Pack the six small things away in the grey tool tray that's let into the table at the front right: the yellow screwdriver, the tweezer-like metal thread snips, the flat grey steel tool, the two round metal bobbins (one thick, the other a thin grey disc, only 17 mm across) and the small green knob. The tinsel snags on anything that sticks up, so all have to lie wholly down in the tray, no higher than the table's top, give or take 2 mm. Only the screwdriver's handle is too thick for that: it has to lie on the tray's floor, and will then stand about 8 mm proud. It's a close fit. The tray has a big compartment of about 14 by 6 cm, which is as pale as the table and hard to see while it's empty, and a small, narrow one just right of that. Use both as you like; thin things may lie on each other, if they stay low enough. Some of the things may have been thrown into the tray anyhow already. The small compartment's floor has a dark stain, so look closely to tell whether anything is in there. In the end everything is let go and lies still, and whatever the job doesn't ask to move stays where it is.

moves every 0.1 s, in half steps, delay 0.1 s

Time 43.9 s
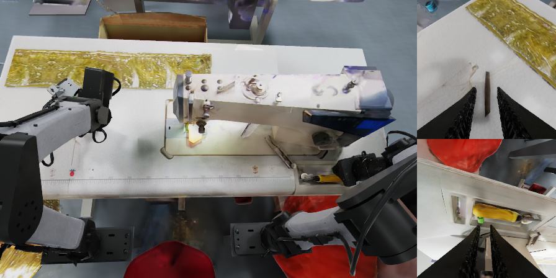C568 R602676300492597524404500472020 L417673332446577535561506579037

R509496518507502490500
R509492518507500490500
R509492518507500490500
R507492517507500492500
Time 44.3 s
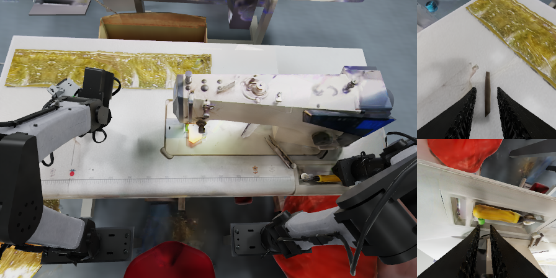C568 R602677300494597525404500474020 L417673332446577535561506579037

R507492517507500492500
R506492514507500492500
R505492510504500493500
R505492506
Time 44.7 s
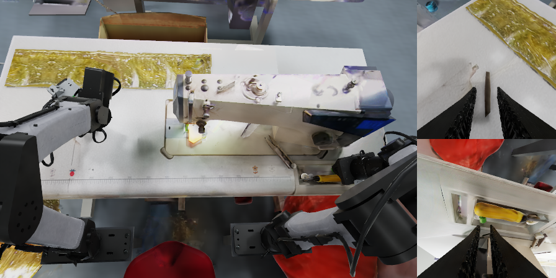C568 R603677301496596527404503474020 L417673332446577535561506579037

R503496503
hold
hold
hold
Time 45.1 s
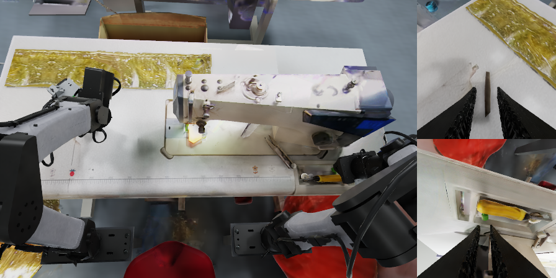C568 R603676302498596528404505474020 L417673332446577535561506579037

hold
R500510500499500504500 L500514500
R499518502 L501524503
R501520503 L501528503
R501524503498502506500 L502530501
R499528502496504507500 L500528500
R497526501495502509500 L501520503
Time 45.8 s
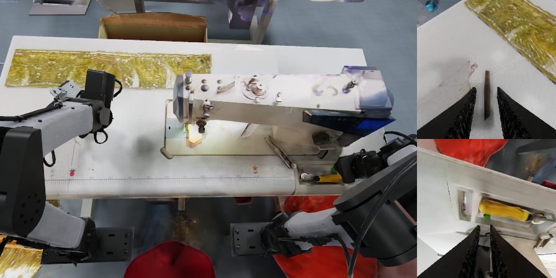C568 R604676303499596528404506474020 L417676332446577534561507579037

R496524501496502507500 L501520503
R496524499496500507500 L501518503
R498522499496500507500 L500520500
R496526499496500507500 L501520498
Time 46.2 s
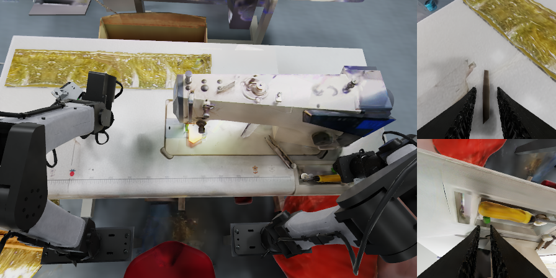C568 R604678303498596528403505475020 L417678332446577535561507579037

R496524499496500507500 L501516498
R498524499496500507500 L500512500
R496524499496500507500 L500510500
R496524499496500507500 L501510498
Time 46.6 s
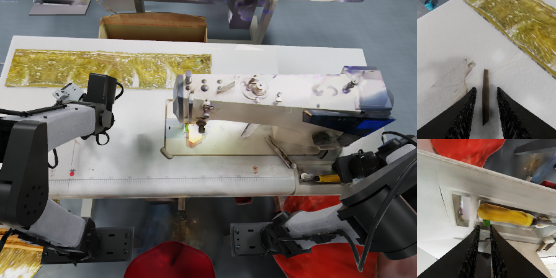C568 R604679303497596527403504475020 L417679333446577535561507579037

R496518499498500506500 L501508498
R496518499498500506500 L501506498
R494516498496500507500 L499506497
R495516496496500507500 L499506496
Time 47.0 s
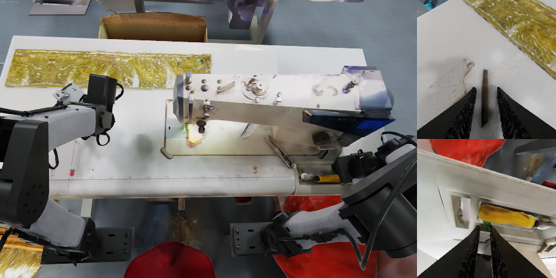C568 R604680303496596527403503475020 L417679333446576536561506579037

R495514496498500506500 L499506496
R498506499 L499506496
L500506494
L499504496
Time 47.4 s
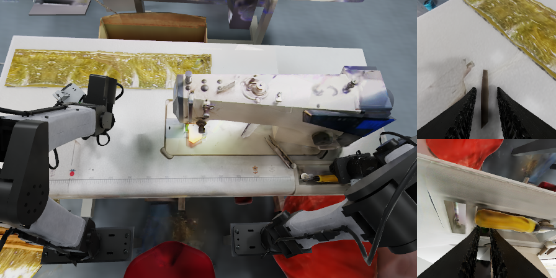C568 R603682303494597525403501475020 L417679333446576536561505579037

L499504496
L499504496
L499504496
L501504496
L501504496
R500500500500500500480 L501504496498502499462
R500500500500500500480 L499504496498500499462
R500498500500500500488 L502504494498502499484
R500498500500500500488 L502502494498502499488
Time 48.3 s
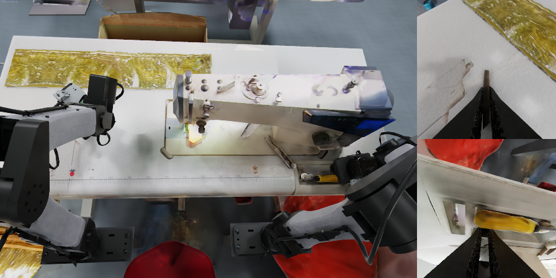C568 R603682302494597525403501475013 L417679333446576537561504579012

R500500500500500500488 L502502494498502499488
L500502494498502499488
R501490503501500498490 L501492496501502498490
R503480503504500495490 L501482498504502499490
R504464501505500491490 L503466499507502498490
R504450501507500490490 L503452499511502497490
R509448499505502491490 L506440502511502499490
R511456491501504496490 L506428508511502499490
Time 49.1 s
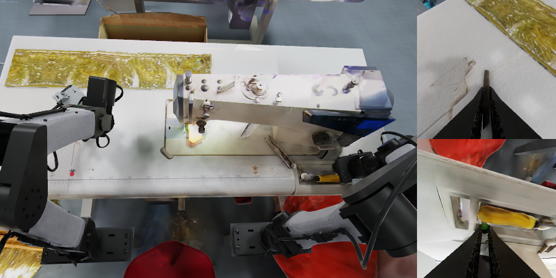C568 R604679303497596527403504475013 L417679331447577536561505579012

R524468482497506501490 L520422508513508500490
R541470475497510503490 L537416509512516502490
R544482472497510503490 L563418507514528502490
R536498471496508507490 L577426501512534502490
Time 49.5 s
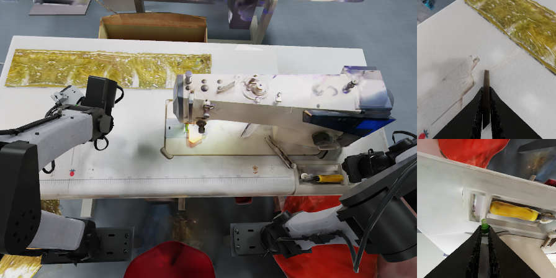C568 R610675302501596529402507479013 L420674328449578537565506576012

R515506478495504509490 L561442498510528501490
R505506485496500507490 L560454487508530502490
R500502492496500505490 L565460480507532504490
R498500493 L559460485508530502490
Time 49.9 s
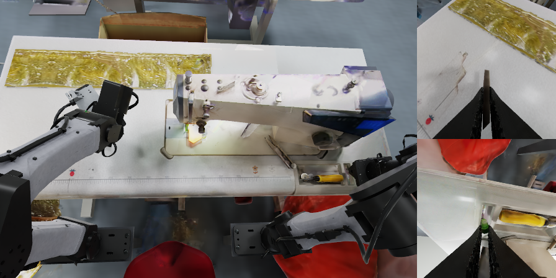C568 R614676300500596527402505482013 L431670326456577545577507564012

R498498493 L564456489510532501490
R500496494 L567456485510534501490
R500496494 L557460486510528501490
R500494494 L562458484510532501490
